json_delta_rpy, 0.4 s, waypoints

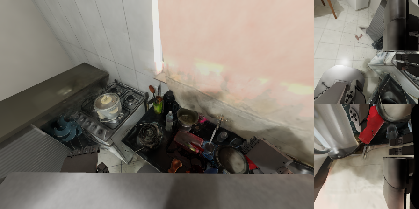R 218 -618 246, 10 -87 -48, -94 8 -34, 93, tips -104 -28 156, -158 -125 149, -138 -148 150, -51 -80 42, -34 -101 42. L 139 325 270, -21 12 -97, 51 86 0, 129, tips -106 23 157, -177 161 136, -153 183 138, -46 83 41, -29 103 40. Base. Camera 36 1 915, 66 1 -76, 1 -100 -1

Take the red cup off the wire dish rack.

{"right": {"position": {"x": 2.3, "y": -49.6, "z": -71.4}, "rotation": {"roll": -1.8, "pitch": 0.7, "yaw": 0.4}, "grip": 0.56, "middle": {"middle_x": 0.1, "middle_y": 0.0, "middle_z": 0.0}, "ring": {"ring_x": -0.3, "ring_y": -0.2, "ring_z": -0.7}, "little": {"little_x": -0.1, "little_y": 0.0, "little_z": -0.2}}, "left": {"position": {"x": 0.2, "y": -0.1, "z": 0.0}, "grip": 0.76, "thumb": {"thumb_x": 0.3, "thumb_y": 0.6, "thumb_z": -0.2}, "index": {"index_x": 0.4, "index_y": -0.4, "index_z": 0.0}, "middle": {"middle_x": 0.5, "middle_y": -0.5, "middle_z": 0.3}, "ring": {"ring_x": -0.3, "ring_y": 0.2, "ring_z": -0.7}, "little": {"little_x": 0.0, "little_y": 0.0, "little_z": 0.2}}}
